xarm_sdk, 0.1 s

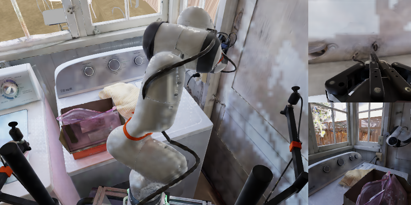R 769 -281 294, 77 -63 -9, -4 10 -99, 0. Camera -377 -92 892, 72 13 -68, 17 -99 0
arm.set_servo_cartesian([768.9, -281.3, 293.6, -95.2, 3.2, -129.4])
arm.set_gripper_position(0)

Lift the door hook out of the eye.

arm.set_servo_cartesian([774.1, -295.5, 299.3, -97.3, 2.3, -129.3])
